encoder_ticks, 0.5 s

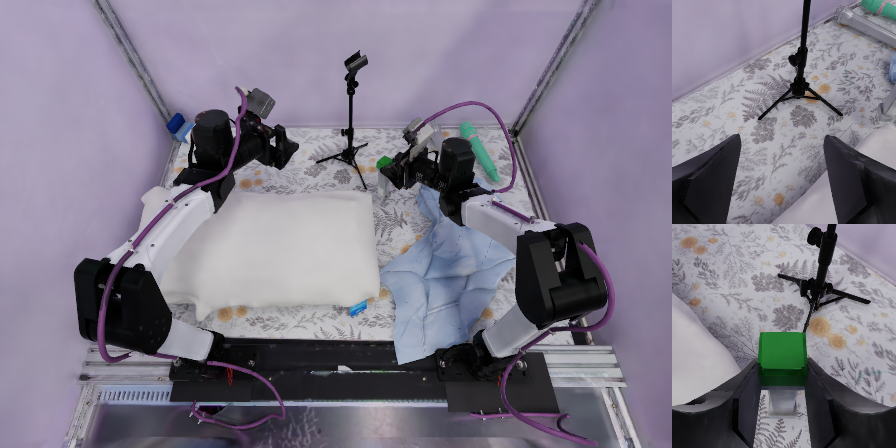R joints 14 95 56 23 -32 -8, 439 -105 187, 66 72 -22, 73 -68 -1, 32. L joints -12 86 68 4 25 5, 444 144 279, 78 -59 -21, -61 -80 0, 61. Camera -120 9 855, 51 2 -86, 1 -100 -2
2207,3131,2690,2309,1680,1962,32,1909,3024,2823,2095,2329,2110,61

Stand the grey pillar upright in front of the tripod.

2211,3186,2657,2444,1677,1973,0,1909,3024,2823,2095,2329,2110,62
